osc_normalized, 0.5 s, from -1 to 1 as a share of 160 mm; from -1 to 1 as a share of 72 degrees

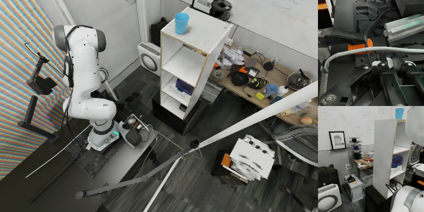R 101 184 -169, -5 -86 -51, -100 7 -2, 18. Camera -24 -474 849, 35 30 -89, 65 -76 0

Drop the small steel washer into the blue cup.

[0.388, -0.060, 0.656, 0.218, -0.126, -0.251, 0.99]
